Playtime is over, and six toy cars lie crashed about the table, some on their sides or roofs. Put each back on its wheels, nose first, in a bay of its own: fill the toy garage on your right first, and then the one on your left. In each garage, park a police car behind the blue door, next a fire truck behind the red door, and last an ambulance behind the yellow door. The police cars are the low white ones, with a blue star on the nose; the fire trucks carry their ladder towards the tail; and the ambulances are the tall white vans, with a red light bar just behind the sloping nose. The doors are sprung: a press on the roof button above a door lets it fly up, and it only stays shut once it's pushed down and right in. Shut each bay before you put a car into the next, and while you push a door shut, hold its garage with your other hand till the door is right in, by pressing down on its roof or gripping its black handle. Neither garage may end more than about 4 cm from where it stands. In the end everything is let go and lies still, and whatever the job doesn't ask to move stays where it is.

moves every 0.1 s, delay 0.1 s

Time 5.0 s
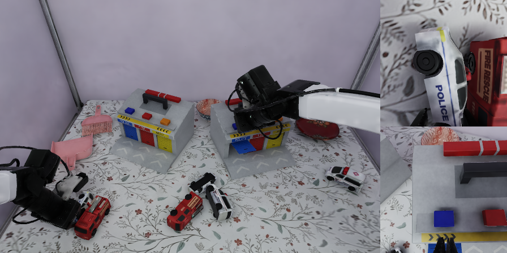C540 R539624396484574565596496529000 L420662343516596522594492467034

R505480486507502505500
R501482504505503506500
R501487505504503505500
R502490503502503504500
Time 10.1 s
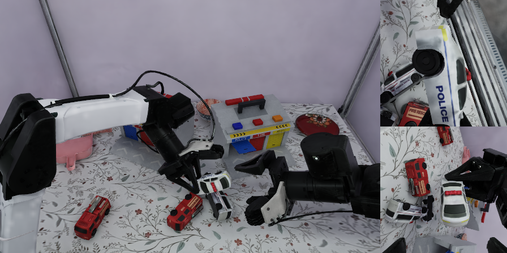C540 R528619341422549540466414538081 L504629345554573457467471410022

hold
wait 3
R492496506499504498500
R483493510499507495500
R474491513500506497500
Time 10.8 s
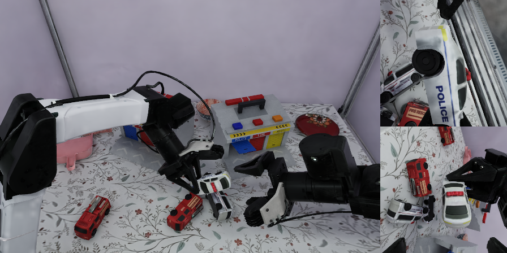C540 R527620341423550540464415539081 L504630345554573457467471410022

R471486515501505501500
R479495515500505502500
R483503515500504502500
R487502513500504502500
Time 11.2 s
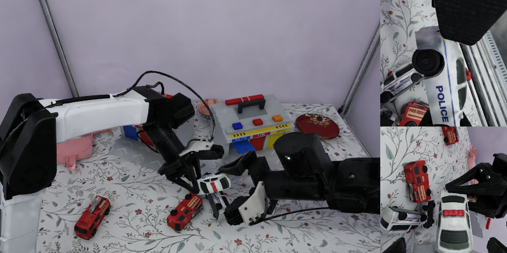C540 R520623343427555540460418540081 L504630345554573457467471410022

R489497511500503503500
R492489509501503504500
R493485508501503504500
R494484507501503504500
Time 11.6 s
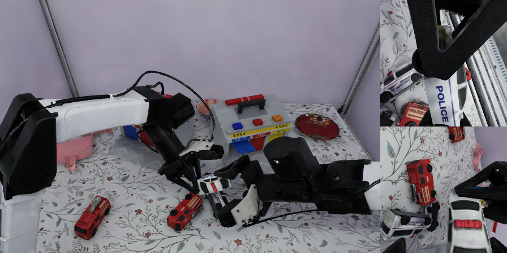C540 R518627344427556540459418541081 L504630345554573457467471410022

R495485507501503504500
R495485507501503504500
R495485507501503504500
R495486506501503504500
R497491504500502503500
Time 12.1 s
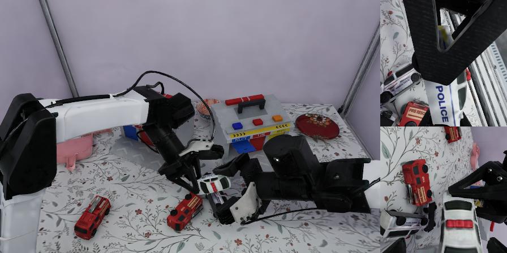C540 R517624345427554541462417540081 L504630345554573457467471410022

R499497502
hold
hold
hold
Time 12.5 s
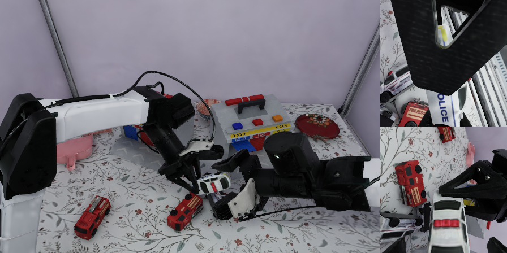C540 R517623345426553542464417541081 L504630345554573457467471410022

hold
R501501500500500499460
R501501500500500499460
R501501501500500499460
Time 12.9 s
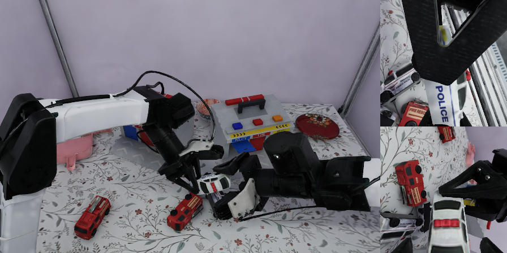C540 R517623345426553542464417541042 L504630345553573458467471410022

R501501500500500499460
R501502500500500499462
R501501500500500499462
R501502500500500499462
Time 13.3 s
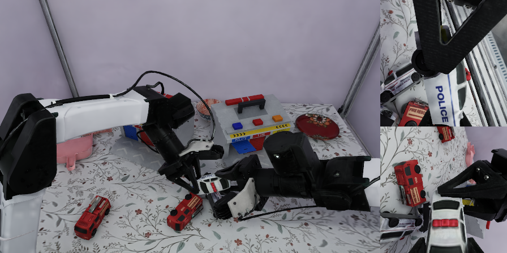C540 R517622346426553542464416541039 L504630345553573458467471410022

L500500500500500499531
L500500500500500499531
L500500500500500500528
hold
L499500498
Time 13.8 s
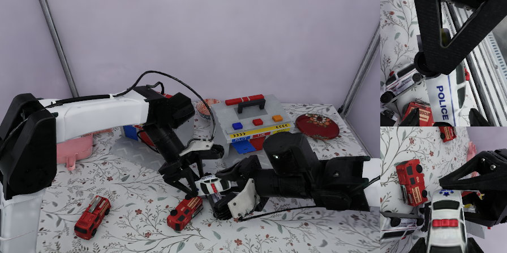C540 R517623346427554542463417542039 L505630346554573458467472410051

L499500498
L499500498
L486490502497500502500
L472481506496501503500
L469472525500497504500
L471470539505493504500
R509503503487514505490 L485478549510487503460
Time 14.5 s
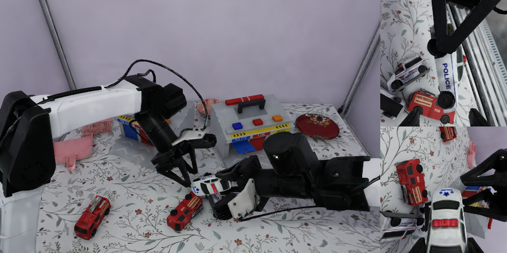C540 R517623346427554542463417542039 L498621354556574462472474408051

R518508505474528509490 L497489553513482504460
R526514508466539513490 L506498553514478504462
R531516509463544516490 L512500557515475503487
R534515510465548518490 L517498560515473501500
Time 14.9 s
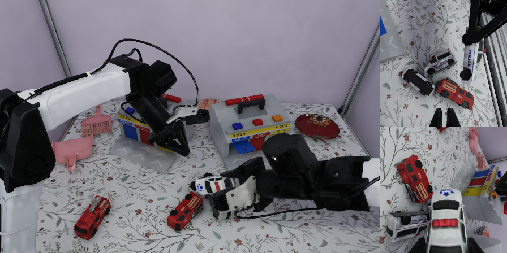C540 R521627348435559548483428567039 L498618367559579481488485402000

R538516511467550519490 L520494561516472499500
R542517512469552520490 L525491561515471496500
R546519512471553521490 L528490559515471494500
R548519511474554522490 L529487560515470491500
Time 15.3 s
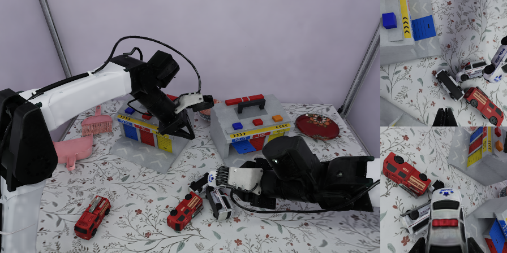C540 R529629351448564557528450582039 L502617382561579506513497401000

R549517511477554522490 L531485560515469489500
R549516510480554523490 L533482559515469486500
R550515509483554524490 L534480560514468484500
R547513510488550524490 L535479558514468481500
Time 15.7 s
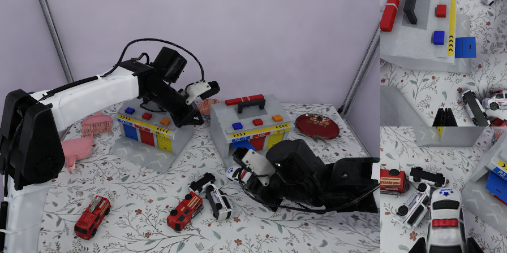C540 R540632355464567565572476565039 L509616397561573530539505408000

R542511510492545524490 L536477556513468479500
R529514517497535521490 L537481548512470478500
R518517524501527519490 L538483542511472478500
R507525529504516513490 L534492530508479482500
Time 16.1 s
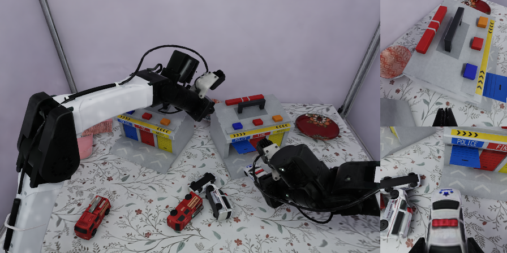C540 R548635358475565571593495537039 L518616409560562551562504422000

R500534532504508507490 L531498519506485486500
R498533533506504504490 L520495513505490490500
R496525534508502504490 L513488511506493492500
R492513535511501505490 L508482510506495493500
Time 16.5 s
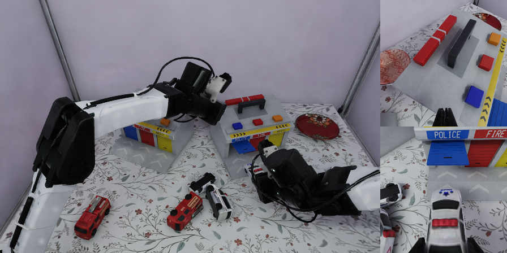C540 R548646368479563575596498528039 L524621411559558556570499428000

R490506535512500505490 L507480509507496494500
R490505533512500504490 L507482508506497495500
R489503533512500504490 L506483507506497495500
R489504526510499504490 L506486506506498496500
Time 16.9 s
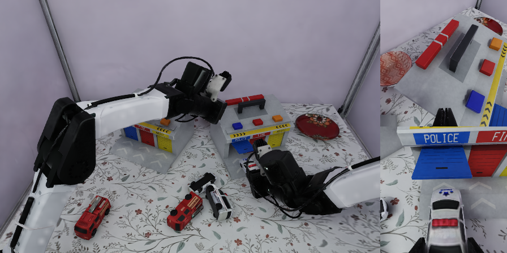C540 R546652377479557579596498527039 L525618413559555559571499430000

R489504519508499503490 L505492503504499497500
R491499512506499503490 L503497500
R493496507504499503490
R496493506504500503490 L500503499
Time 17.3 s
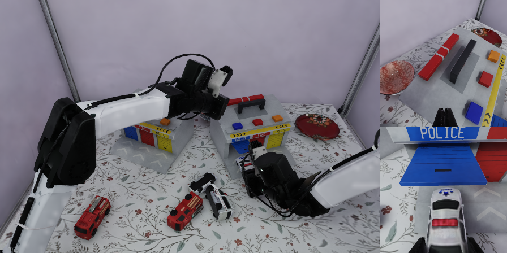C540 R544655381478554581596498527039 L526615414560550562572500431000

R497493505503500502490 L499504499
R498494504 L499505499
R498496503 L498505499
R499497502 L498505499
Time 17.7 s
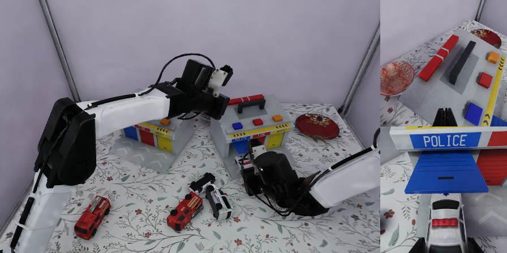C540 R544654382477552582596499527039 L526615414560550562572500431000

R499498502 L499505499
L499505499
L499504499
L499504499
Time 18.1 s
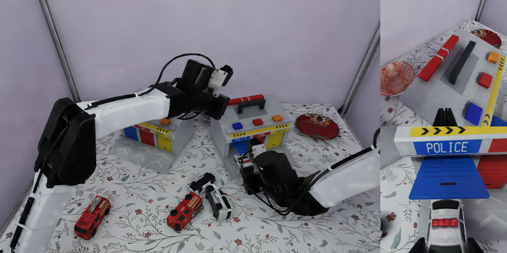C540 R543653382477551583596499528039 L526615414560550562572500431000

L499504499
L499504499
L499504499
L499504499
L499504499
L499504499
L499503499
hold
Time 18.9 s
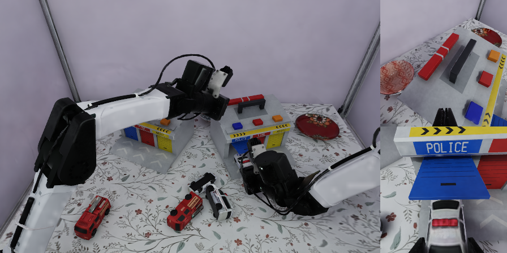C540 R543653382477551583596499528039 L526616414560551562572500431000

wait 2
L500498501
L500498501
L500498501
L500498500
R495496508503499503490 L500507500
R489491517505497506490 L500516501
R488493523506497507490 L500523501
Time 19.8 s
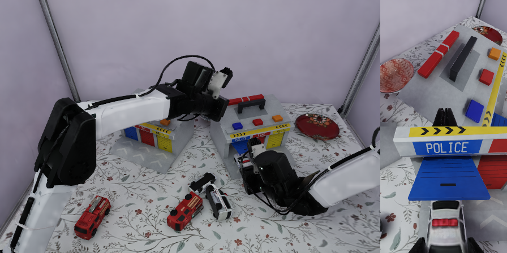C540 R543654384477550583596499527039 L526619413559553561572500431000

R488495525506497507490 L501522502
R488498523506497506490 L503517503503500498500
R488501522505496505490 L504516504503500498500
R488502523505496504490 L504517505503500498500
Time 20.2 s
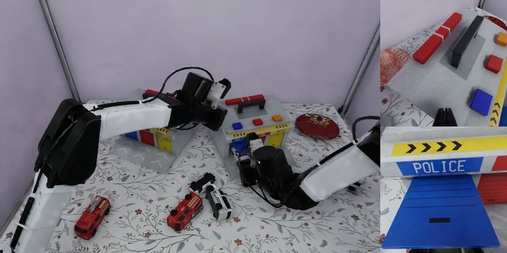C540 R541655392476546586596502526039 L525627413558554560572500431000

R488501524504496504490 L504519505503500497500
R488499522504497504490 L503520504503500498500
R488499518504497503490 L503524503
R490497510503497503490 L501530502
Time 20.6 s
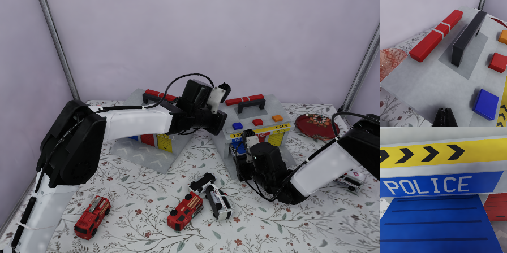C540 R540657399475543587597503526039 L526629414560550562572500431000

R492497504502497502490 L500535502
R494496500501497502515 L499538501497500503500
R494495500501497502515 L498540500496500504500
R498491488506498502515 L496540497495500505500
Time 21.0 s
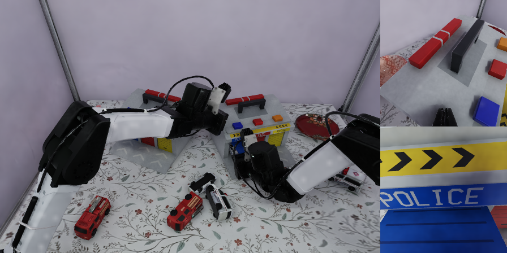C540 R539657400475542587596503526052 L528629415563544564572500430000

R502489475510500501500 L495541496494500507500
R506498465509500498500 L494541495493500507500
R507506459506499496500 L494541494492500508500
R503499472505499498460 L494541495492500508500
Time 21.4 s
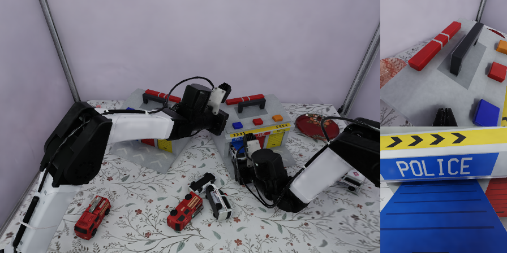C540 R540659393475538589596499527053 L528629416563543565572500430000

R503494485504500500460 L494541494492500508500
R503492494503501501462 L494540494492500508500
R503494494502501500486 L493540494492500508500
R503496493501500499495 L493540494492500508500
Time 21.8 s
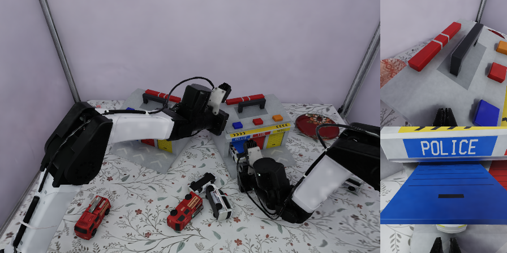C540 R541658391475535590596499527000 L528629416563542565572499430000

R503497493 L493540494492500508500
R502498493 L494540493492500508500
R499495495 L494540493492500508500
R495494509501498501500 L493540493492500508500
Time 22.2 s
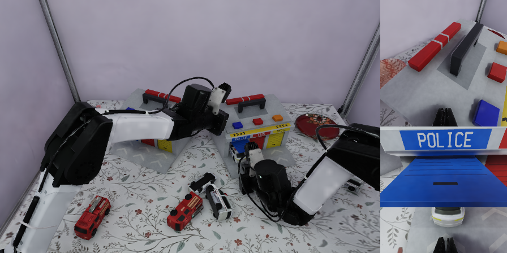C540 R542659390476536590596497527000 L528629416563542565572499430000

R491496522 L493540494492499508500
R490502531 L493540494492499508500
R489506536 L493540494491500509500
R493518535497499498500 L492540495492499509500
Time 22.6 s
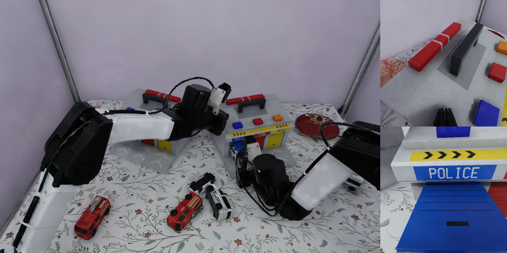C540 R538652396474529592596500527000 L528629416563542565572499430000

R495526531495498496500 L492540495492499509500
R494525526495498496500 L493540494491500509500
R495523523495498497500 L492540494492499509500
R498520517496499497500 L492538494491500508500
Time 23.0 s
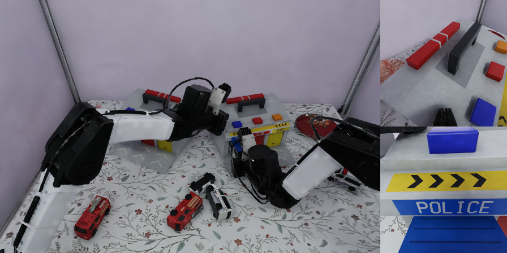C540 R536654404474529592596500527000 L528629416563541565572500431000

R499519511496499498500 L493537493492500508500
R503513496497501500500 L492538494491500509500
R506507484498502502500 L493539492491500509500
R514509465496502499500 L492539493491500509500
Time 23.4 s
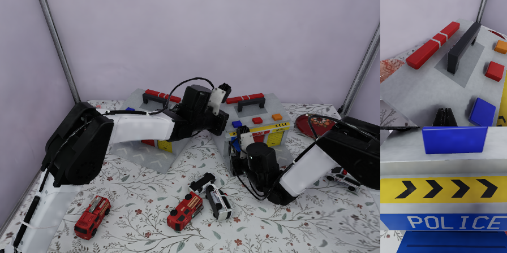C540 R537655404475530592596499526000 L528629416563541565572500431000

R520507450494502498500 L493538493491500509500
R520493444492502496500 L492538493491500509500
R520483446491502496500 L493538492491500509500
R516470456491501496500 L493538493491500509500
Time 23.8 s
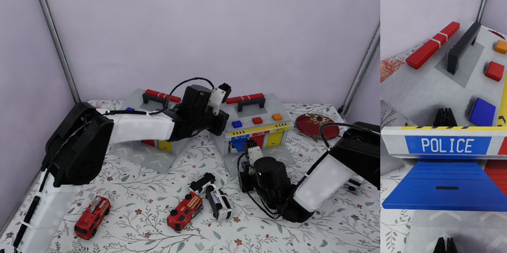C540 R542654387476536590596495528000 L528629416563541565572500431000

R513466463491500497500 L493538493491500509500
R502456494494499501500 L492538493491500509500
R494450519497499504500 L493537493491500508500
R493479535496501501500 L493537493492500508500
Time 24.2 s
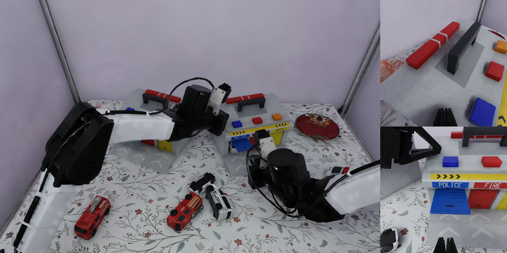C540 R542634381473534590596499529000 L528629416563541565572500431000

R494504540494502498500 L493537493492500508500
R498523525493501496500 L493538493491500509500
R499534512491500493500 L492538493491500509500
R499526504493499495500 L492538493491500509500
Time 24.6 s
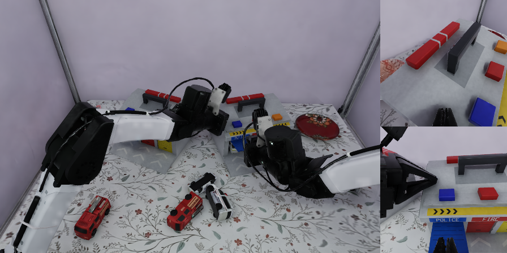C540 R542631391476534591597500526000 L528629416563541565572500431000

R498516504495499497500 L493538493491500509500
R497514504495499498500 L493538492491500509500
R497514504495499498500 L493538492491500509500
R498513504496499498500 L493537493491500508500
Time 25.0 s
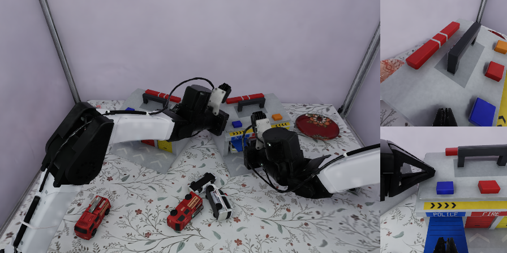C540 R541633391476536590596499526000 L528629416563541565572500431000

R499509503497499499500 L492537493491500508500
R500504502 L492538493491500509500
L493538493491500509500
R500498502 L493538492491500509500
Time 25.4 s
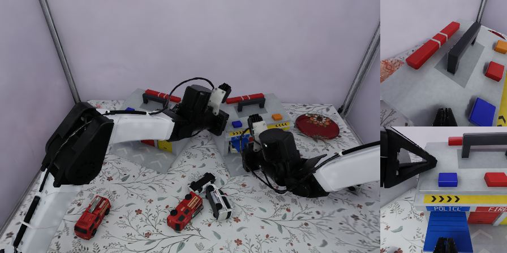C540 R541636391475539589596498528000 L528629416563541565572500431000

R499498501 L493538493491500509500
L493537493491500509500
L492537493492500509500
R500499508504503503500 L483567481483500516500
R499498516508506506500 L472598469475500524500
R501514516508506505500 L465615463470500529500
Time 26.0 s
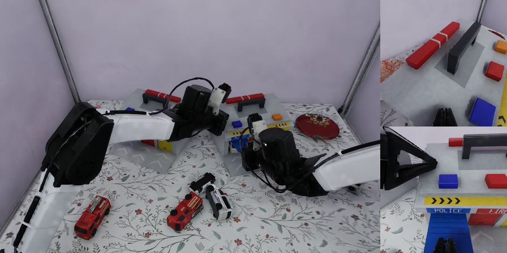C540 R541636392475539589596499528000 L528629416563541565572500431000

R503525513507505504500 L458632457466500533500
R501525512508503504500 L456638456464500534500
R498523512509501503500 L455644455463500535500
R497527514509499502500 L455642455464500535500
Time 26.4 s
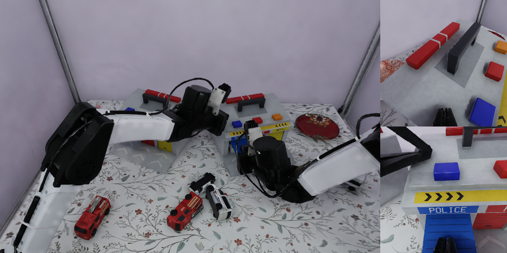C540 R539646397476533591597501525000 L528629416564541566572500431000

R496530517508499500500 L456643455464500535500
R495526522507499500500 L456643455464500535500
R494519525507499500500 L456641455464500535500
R495507523506500501500 L456642455464500535500
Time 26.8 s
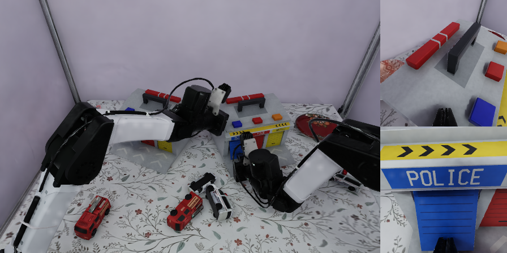C540 R538659402477531592597499525000 L528629416564541566572500431000

R495500520506500502500 L455643455464500535500
R498498514504500501500 L455643455463500535500
R500499509 L455641454463500535500
R502499504 L456640454463500535500
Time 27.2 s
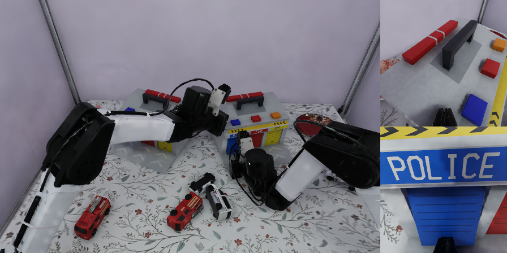C540 R537659406477527594597500524000 L528630417563541566572500431000

R502499503 L456641453463500535500
R502499503 L455641453463500535500
R502499503 L455641454463500535500
R502499503 L455641454463500535500
R502500503 L455640454463500535500
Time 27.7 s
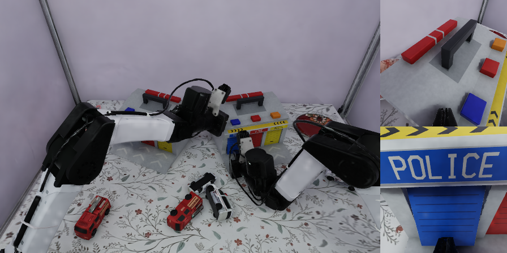C540 R537659407477527594597500524000 L528630417563541566573500431000

R502499503 L455640453463500535500
R502499502 L455641453463500535500
R505501493497500498500 L468605468473500526500
R508503483493500496500 L481568483482500517500
R507496483493500497500 L489537490489501510500
R507488484494500497500 L497507496496502503500
R504487488496500499500 L507478494502512497540
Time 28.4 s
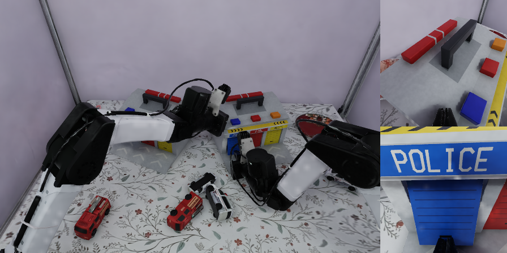C540 R538659405477531592597498525000 L528630417563541566573500431000

R503489491 L517448493509521490540
R503492492 L512442502512528485540
R503494492 L505434514515532481512
R503494491 L502435524515528479507
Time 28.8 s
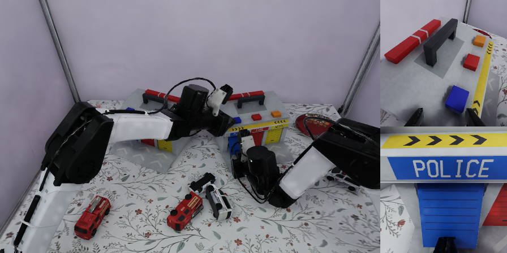C540 R538658405477531592597498525000 L530629415574539555561497421046

R502494491 L502440527515523480500
R502494493 L506446514514516485500
R500494497 L511449501513513488500
R499496498 L512450494512509490500
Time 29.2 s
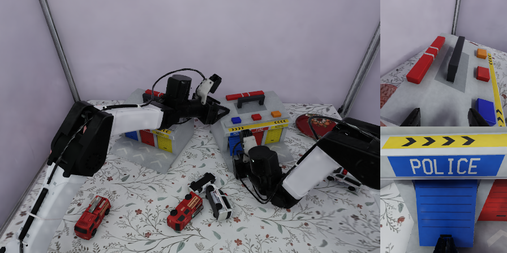C540 R539657403477532592597498525000 L527626424586529543547493412049

R499499498 L511450495512507491500
L509450497512505491500
L508451499512504491500
L507455499512503492500
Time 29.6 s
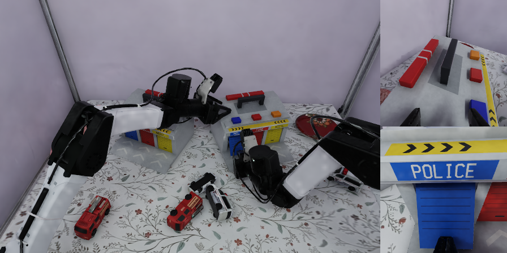C540 R539657403477532592597499524000 L528624424588526541544493410049

L505465499509502494500
L503476498506501497500
L501484498503500498500
L499489498
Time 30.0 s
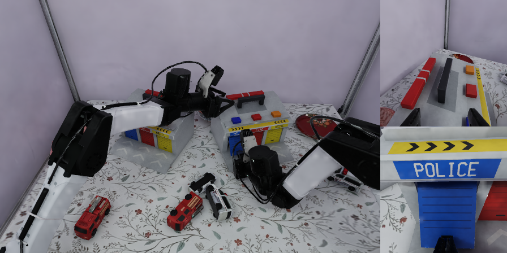C540 R539657403477532592597499524000 L530616424590518540541498409049

L498491499
L498492500
L498493500
L498496500
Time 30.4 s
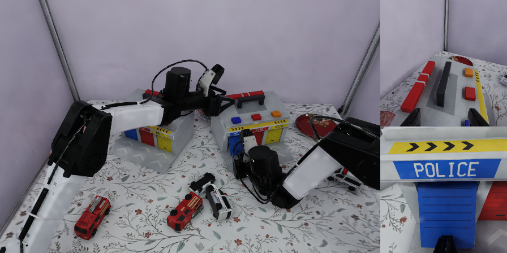C540 R539657403477532592597499524000 L530614423590517540541499409049

L498499500
L498503501
L499506501
L499508501
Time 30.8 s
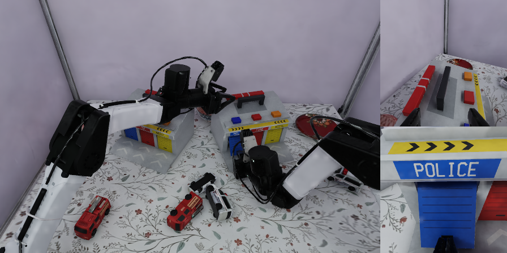C540 R539657403477532592597499524000 L530612423590516540541500409049

L499508501
L499508501
L499507501
L499507500
L499507500
L499507500
L499506500
L499504501
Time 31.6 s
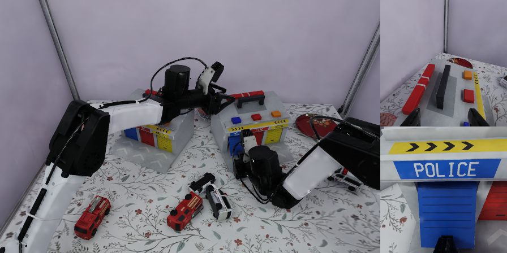C540 R539657403477532592597499524000 L530613423590517540541499409049

L500503501
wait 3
L507506502498499500500
L514511502497497501500
L520516505496496501500
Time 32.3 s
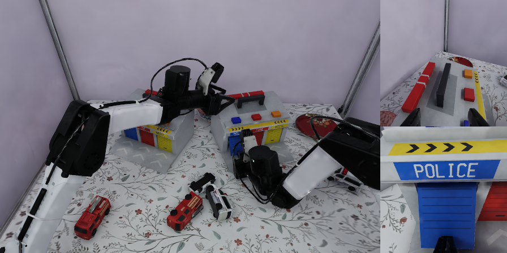C540 R539656403477532592597499524000 L530614423589518541542498409049

L525520508497497501500
L526527510497498501500
L522531513497497501500
L518531514497497501500
